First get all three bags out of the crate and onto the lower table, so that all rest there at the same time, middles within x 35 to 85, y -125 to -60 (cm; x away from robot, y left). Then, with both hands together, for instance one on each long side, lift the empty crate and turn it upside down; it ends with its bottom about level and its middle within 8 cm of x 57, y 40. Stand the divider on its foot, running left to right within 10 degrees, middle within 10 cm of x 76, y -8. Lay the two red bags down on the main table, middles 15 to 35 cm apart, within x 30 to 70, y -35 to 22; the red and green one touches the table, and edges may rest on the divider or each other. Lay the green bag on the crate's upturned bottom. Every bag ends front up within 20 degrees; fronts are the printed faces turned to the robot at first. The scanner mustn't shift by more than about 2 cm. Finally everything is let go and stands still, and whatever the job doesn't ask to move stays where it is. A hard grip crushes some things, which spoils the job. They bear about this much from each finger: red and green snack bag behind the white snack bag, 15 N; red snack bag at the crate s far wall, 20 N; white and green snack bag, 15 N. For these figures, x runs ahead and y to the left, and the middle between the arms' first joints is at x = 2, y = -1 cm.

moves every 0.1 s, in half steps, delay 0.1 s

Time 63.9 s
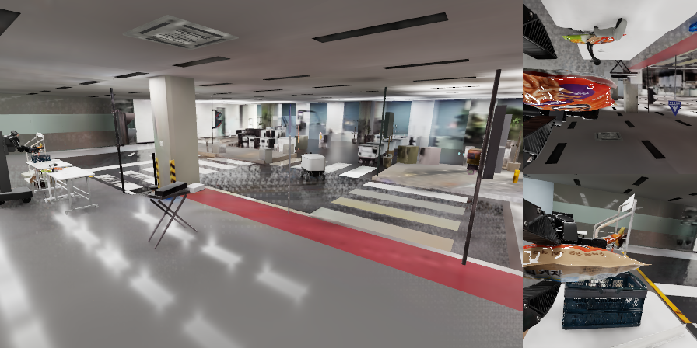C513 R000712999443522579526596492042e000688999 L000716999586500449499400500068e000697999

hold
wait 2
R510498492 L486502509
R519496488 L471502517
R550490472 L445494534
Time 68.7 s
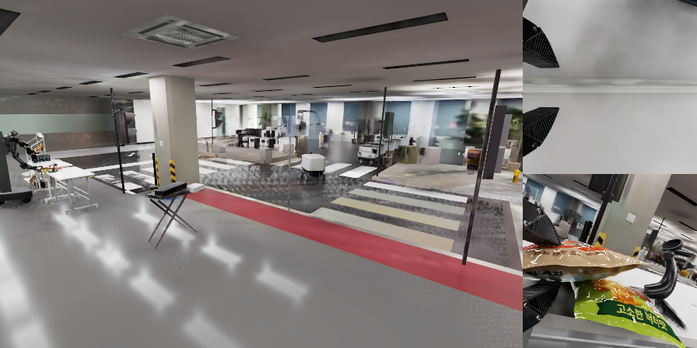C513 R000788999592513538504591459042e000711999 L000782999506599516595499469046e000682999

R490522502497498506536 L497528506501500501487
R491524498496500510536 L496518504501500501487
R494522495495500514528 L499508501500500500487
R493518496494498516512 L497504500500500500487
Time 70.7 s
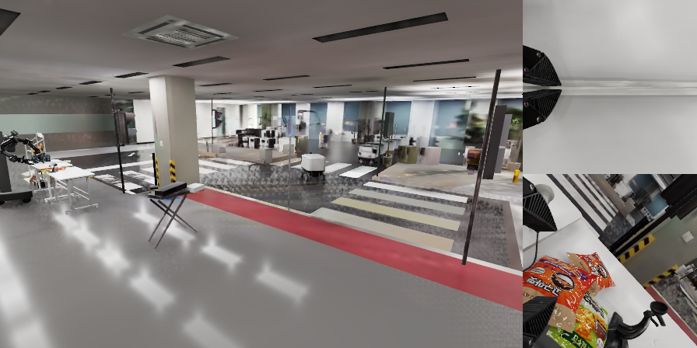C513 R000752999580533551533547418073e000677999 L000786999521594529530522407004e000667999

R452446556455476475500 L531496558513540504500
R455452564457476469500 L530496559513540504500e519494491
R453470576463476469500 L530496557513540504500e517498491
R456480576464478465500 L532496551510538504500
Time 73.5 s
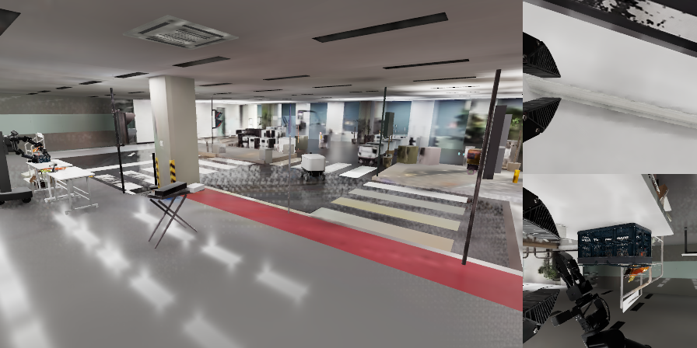C513 R000756999452500588500400500059e000702999 L000760999540587529472542414026e000653999

L433406466486446471508
L418424466486448471506e364526504
L399448465485446472509e359536488
L396460460483446471506
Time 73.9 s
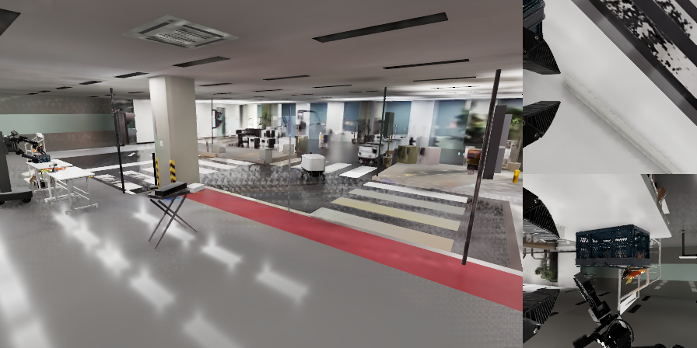C513 R000756999451500587499400500059e000702999 L000742999542582539525531408035e000654999

L392470464486446471506
L391476466487446472500
L388496471486444474500
L387512479486444474500
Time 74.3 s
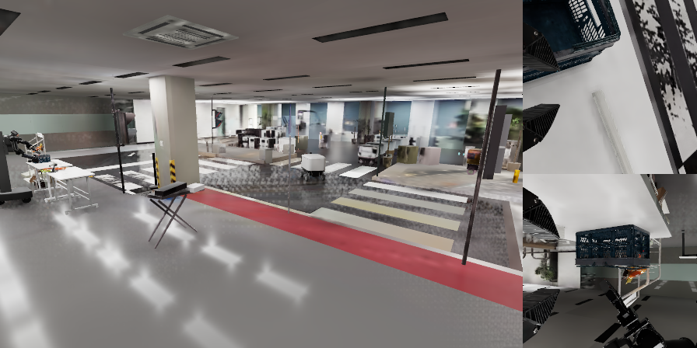C513 R000756999451500587499400500059e000702999 L000738999540577549566513426041e000657999

L412532490488458481500
L440540497491470486500
L473522503497484492500
L492508500
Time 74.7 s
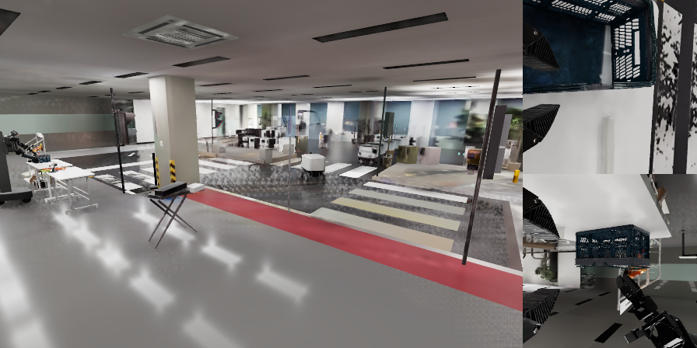C513 R000756999451500587499400500059e000702999 L000744999536577553582501443041e000657999

L503494506
L505492507
L505492507
L503492506
L502494504
L500496503
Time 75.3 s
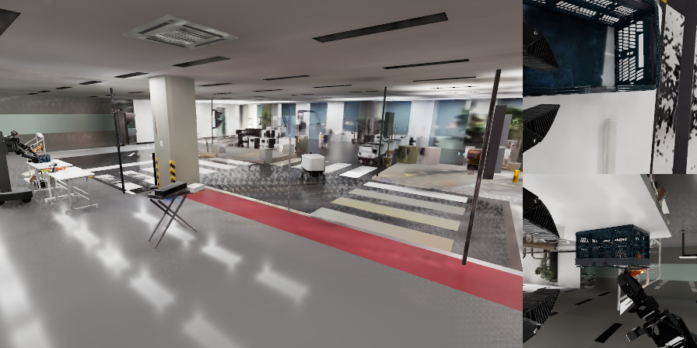C513 R000756999451500587499400500059e000702999 L000744999536577553583500444041e000657999

hold
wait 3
L506520503
L513540506500496500500
L510552507499494501500
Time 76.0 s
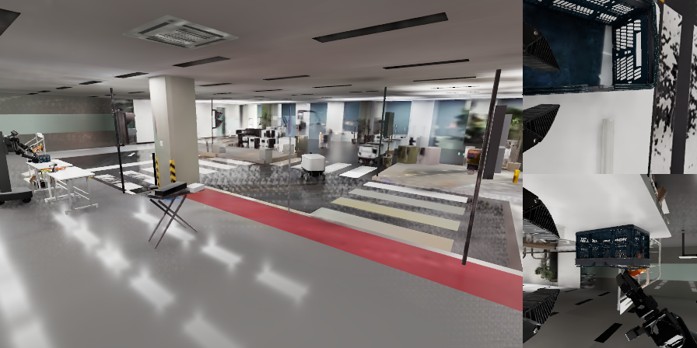C513 R000756999451500587499400500059e000702999 L000746999536576554583500444041e000658999

L507552507499494501500
L506554511499496501495
L505556513500498503495
L501540511500500503486
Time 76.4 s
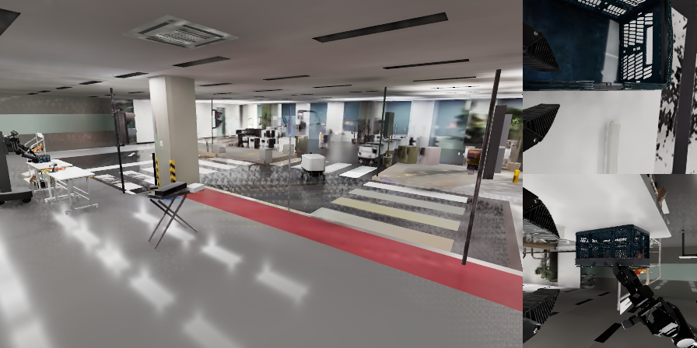C513 R000756999451500587499400500059e000702999 L000757999535576555585500447038e000664999

L499526504499500501488
L499512504500500500466
L499506499500500500471
L497504500500500500482
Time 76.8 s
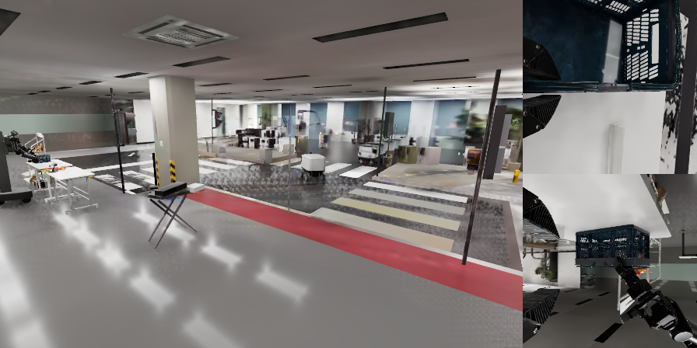C513 R000756999451500587499400500059e000702999 L000760999535576554584500446015e000666999

L497504500500498500488
L497504500500498500488
L497504500499500501488
L488504486
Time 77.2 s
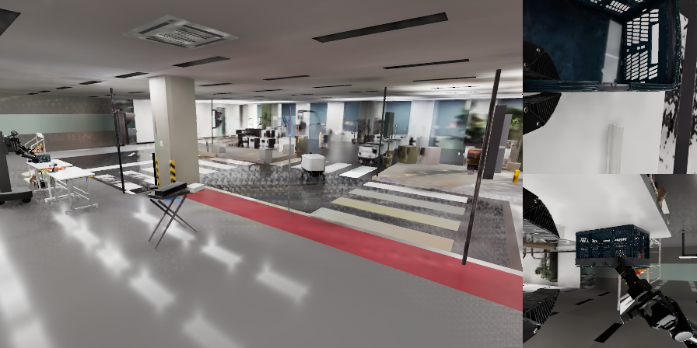C513 R000756999451500587499400500059e000702999 L000760999535576554584500446013e000666999

L479502476
L470504459499504501490
L468504449500506500490
L467504441499510501490
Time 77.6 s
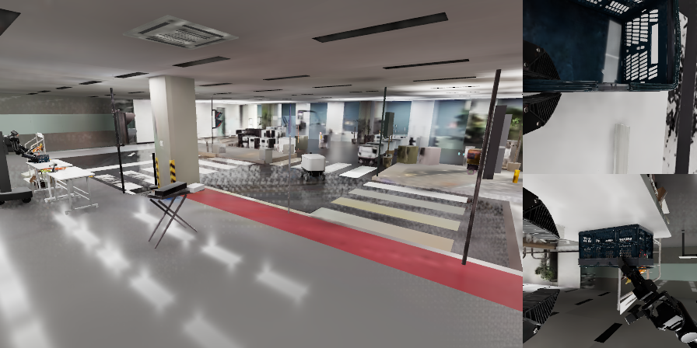C513 R000756999451500587499400500059e000702999 L000760999536576554583500444013e000664999

L470504438497512500490
L473504435497516500490
L475504432497518500490
L478504432499522501490
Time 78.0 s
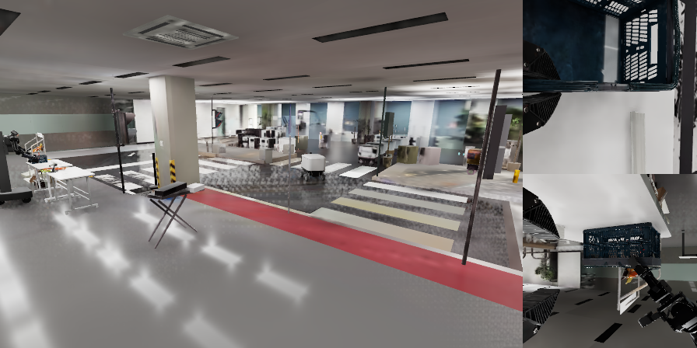C513 R000756999451500587499400500059e000702999 L000760999542576550576500435013e000661999

L480504430499526501490
L481504429496528502490
L482504430496530502490
L485504430499534501490
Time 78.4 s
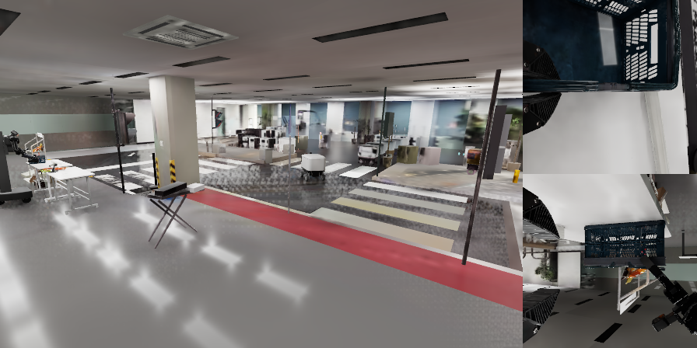C513 R000756999451500587499400500059e000702999 L000760999550576542564501423013e000658999

L487504431499538501490
L491502435496540502490
L493502439497542503490
L497502443499546501490
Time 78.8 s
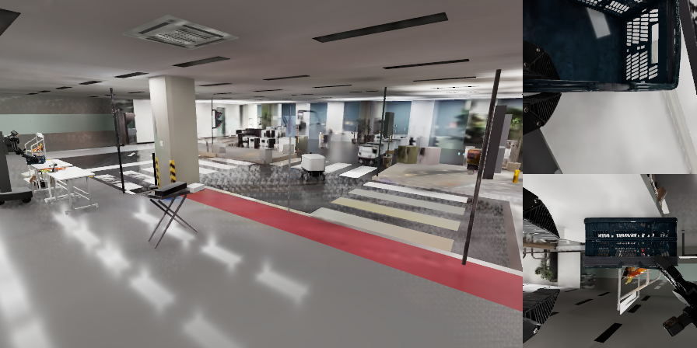C513 R000756999451500587499400500059e000702999 L000760999560576523535501406013e000653999

L502502448499548501490
L509502457500552500490
L515500462500556500490
L523500472500558500490
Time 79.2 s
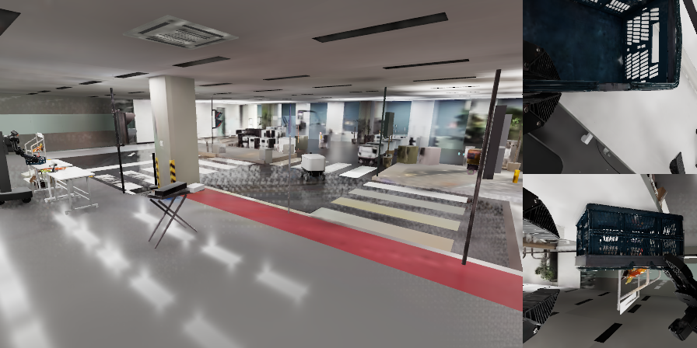C513 R000756999451500587499400500059e000702999 L000760999565576501501500400013e000651999

L534500477500560500490
L549500485503564500490
L559498491503566500490
L557498500501554499490
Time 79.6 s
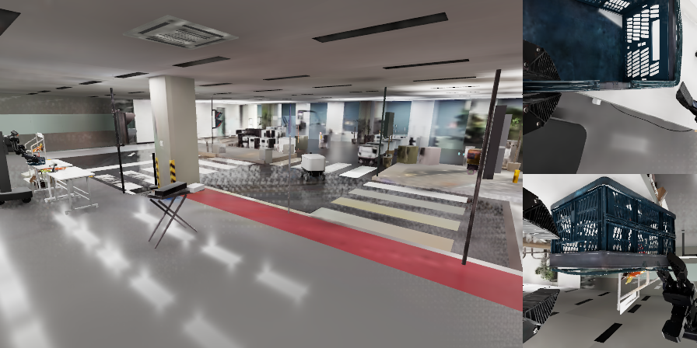C513 R000756999451500587499400500059e000702999 L000760999560576476463500407013e000655999

L500500500500500500490
L500500500500500500486
L479516473495522509487
L517498491499512499485
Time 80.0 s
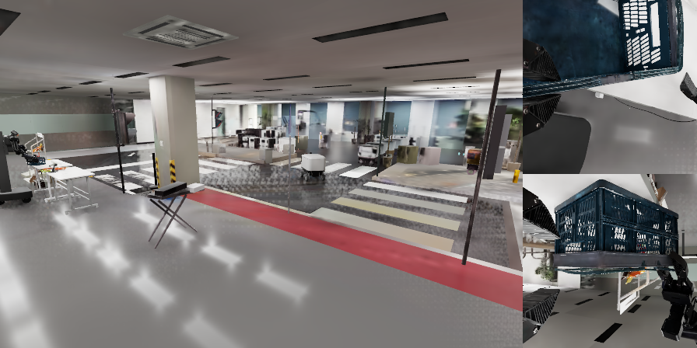C513 R000756999451500587499400500059e000702999 L000761999555577467451498413013e000655999

L501498499499500499487
L501498501500500500488
L501498501500500500488
hold
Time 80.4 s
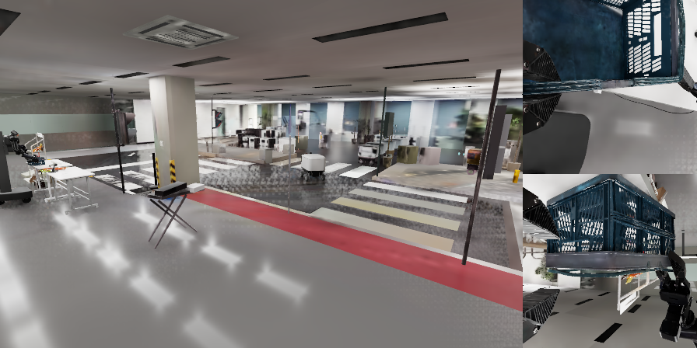C513 R000756999451500587499400500059e000702999 L000761999555577467450498413013e000656999

hold
hold
L501490499
L501480499
L514482502500508497490
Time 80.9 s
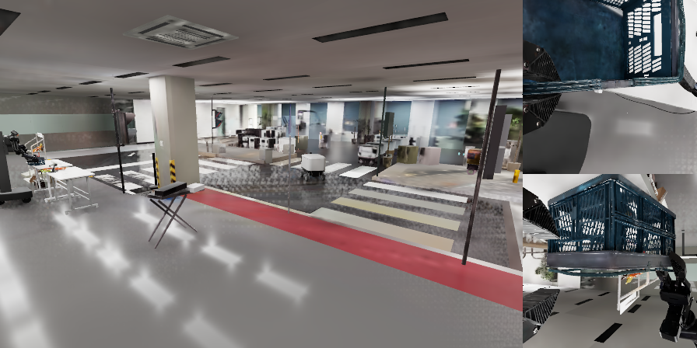C513 R000756999451500587499400500059e000702999 L000760999554577467451497413013e000657999

L529488504501514496490
L537492507504518496490
L539494508504522496490
L536496508504520496490
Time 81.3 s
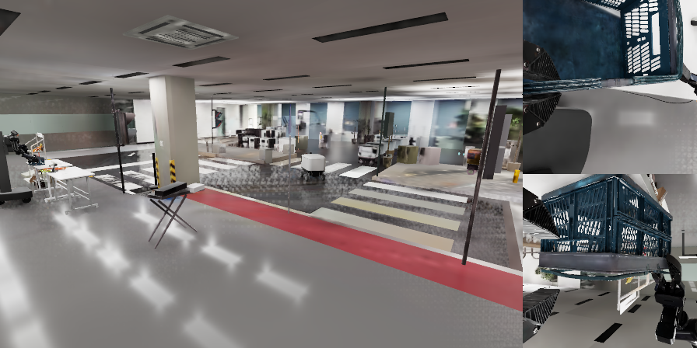C513 R000756999451500587499400500059e000702999 L000760999551577461442498419013e000658999

L533498508503516494490
L520500505501508496490
L511502502
L507500501501500499529
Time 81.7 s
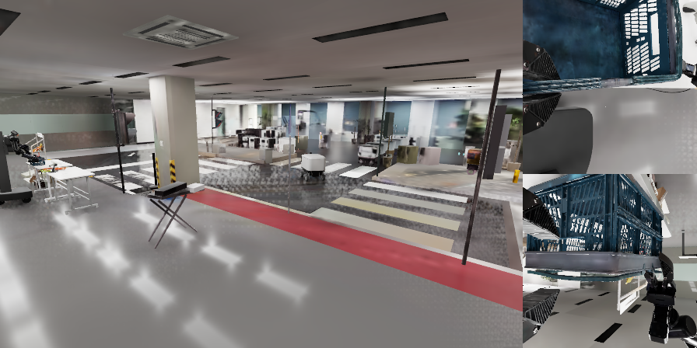C513 R000756999451500587499400500059e000702999 L000760999549576458435499424013e000661999

L506498500501500499529
L503498500500500500524
L500500500500500500509
hold
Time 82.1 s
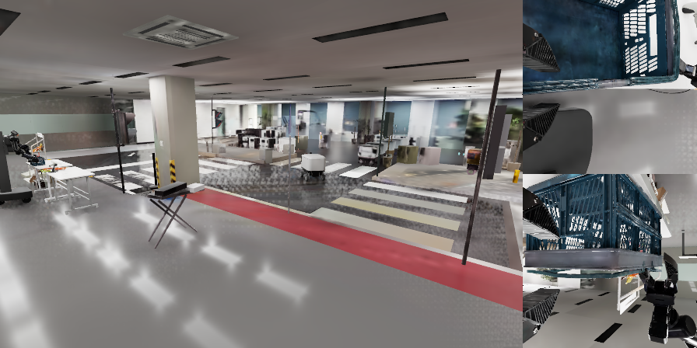C513 R000756999451500587499400500059e000702999 L000760999549576458435500424039e000661999

hold
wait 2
L495474506
L491450510
L485414519501500499507
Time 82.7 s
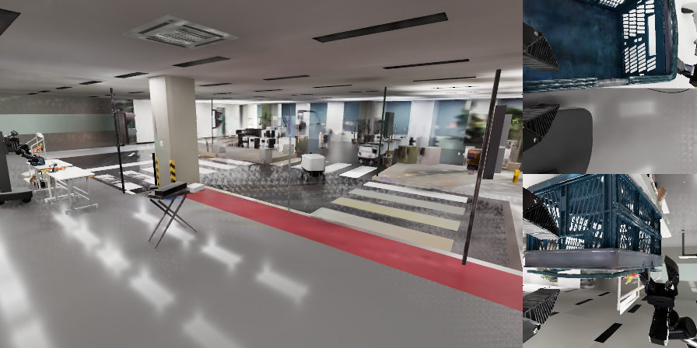C513 R000756999451500587499400500059e000702999 L000756999549576458435500424040e000657999

L477390522501502499507
L471426535517508475508
L464474543533514452505
L441506535530514452506
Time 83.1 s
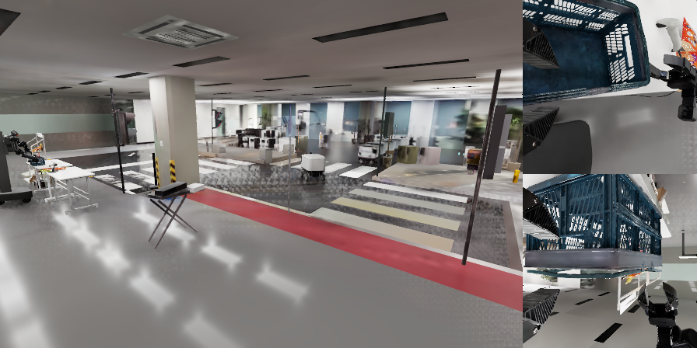C513 R000756999451500587499400500059e000702999 L000740999561571465432523430049e000649999

L441508538532514453500
L446512548533514452505
L450516552533514452500
L472532555533514452505
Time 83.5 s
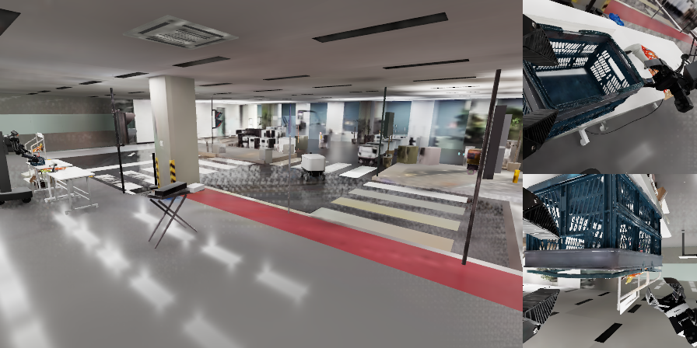C513 R000756999451500587499400500059e000702999 L000740999582551472443565450054e000649999

L490540556533516452500
L509548549535516453500
L522550544536514452500
L530550533534514450500e573596521
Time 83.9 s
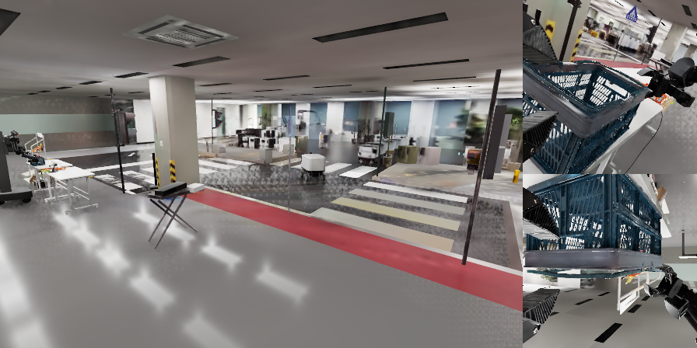C513 R000756999451500587499400500059e000702999 L000747999593523471470593477057e000662999

L528552531534514450500e578606506
L524542530526510462500
L518532525521508473500
L508518518512502487500
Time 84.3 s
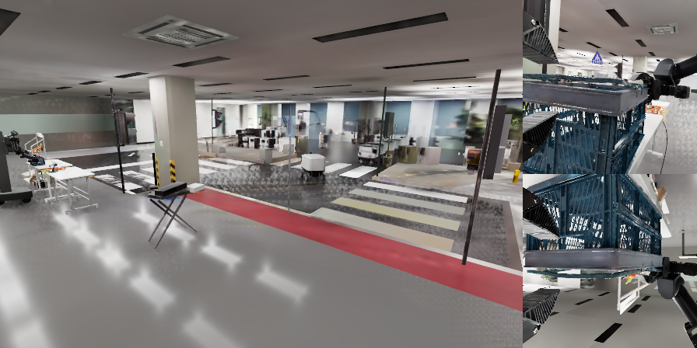C513 R000756999451500587499400500059e000702999 L000753999594502465497600497057e000677999

L500512506
L497502503
hold
hold
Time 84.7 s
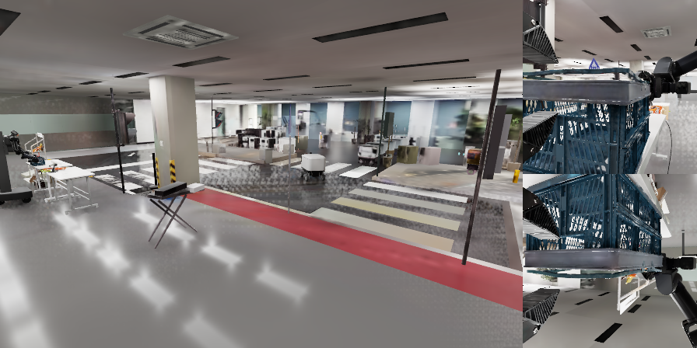C513 R000756999451500587499400500059e000702999 L000755999593500464500600500057e000680999

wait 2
R495500520500496500500
R492500541500492500500
R490496556501490501500 L515498492500492500500
R490498556501490501500 L529496486500484500500
R483498552501494501500 L538496475499490499500
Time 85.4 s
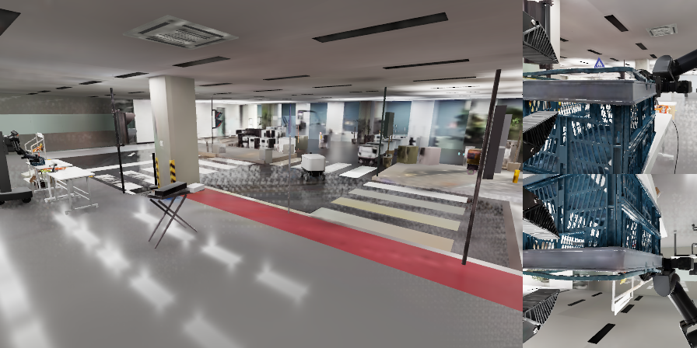C513 R000756999446500584500400500059e000704999 L000755999595501469500600501057e000680999

R477498546 L543496477
R477500531 L536496487
R484498521 L525498490
R492498512500500500460 L514498496500502500460
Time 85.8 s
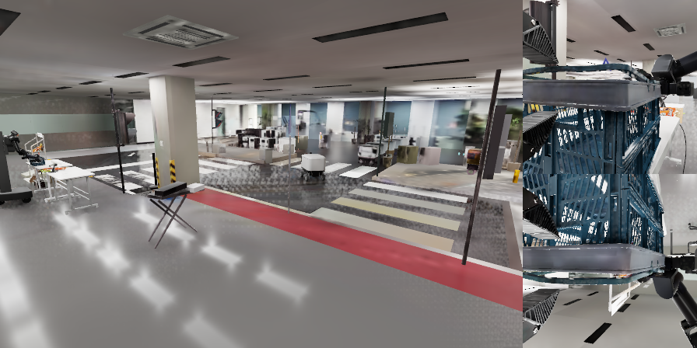C513 R000756999445500583500400500059e000706999 L000755999596500472500600500057e000680999

R496498507500500500460 L506498500500502500460
R499498504500500500460 L501498501500500500460
R500498503500500500460 L500500500500500500460
R500498503500500500460 L500502500500500500460
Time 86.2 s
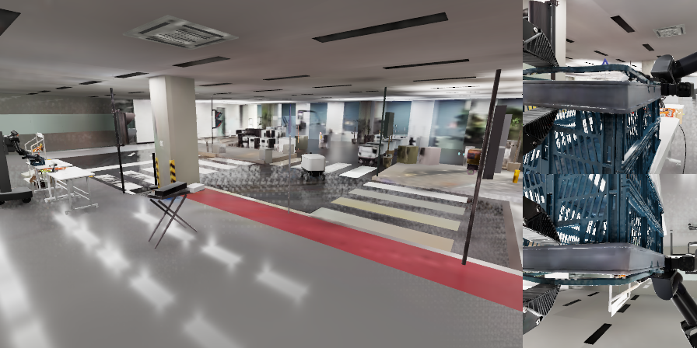C513 R000756999445500583500400500046e000706999 L000755999596500471500600500046e000680999

R500498503500500500460 L500500500500500500460
hold
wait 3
R499490501497500503490 L500492500497500503490
R499482501492500506490 L500486500492500506490
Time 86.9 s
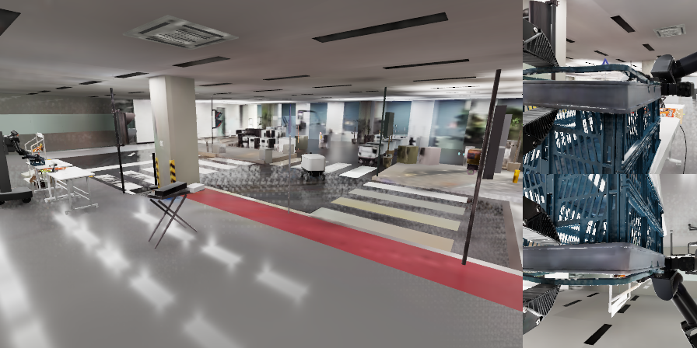C513 R000755999445501583501400502046e000706999 L000754999596501472499600499046e000679999

R500474500488500511490 L501476499485500511490
R503468497484500515490 L504470498481502512490
R503464497477500520490 L503464497474502517490
R503464500470500524490 L503462500470500521490
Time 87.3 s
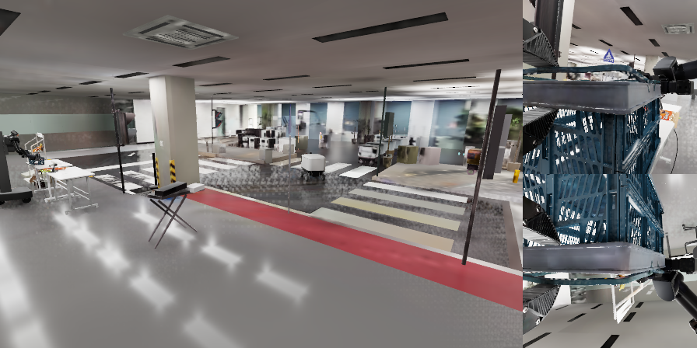C513 R000751999444507583509401514046e000706999 L000751999596506471490599487046e000676999

R503470500469500526490 L503466500466500523490
R504474498467502527490e520482481 L503472500466502523490
R500478497467502527490e528472469 L500476500466502523490
R491484495466498526490 L496480502467502524490
